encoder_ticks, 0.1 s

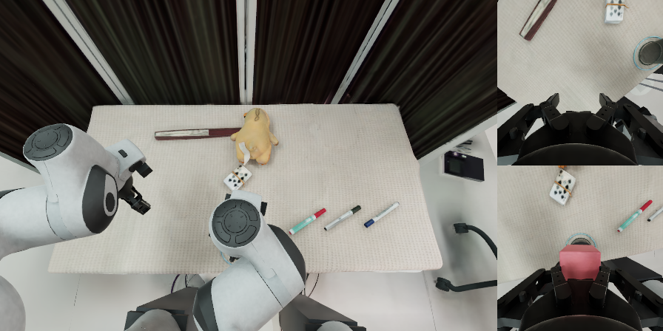R joints 28 -15 20 -158 9 144 5, 262 33 156, 0 0 -100, -16 -99 -1, 60. L joints 21 -20 -11 -160 -6 141 11, 360 317 173, 0 0 -100, -65 -76 0, 85. Camera 207 16 848, 36 1 -93, 6 -100 2
2371,1883,2276,251,2146,3689,2108,60,2288,1821,1920,223,1976,3648,2176,85

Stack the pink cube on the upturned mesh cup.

2367,1900,2278,250,2136,3705,2112,45,2288,1821,1920,223,1976,3648,2176,85
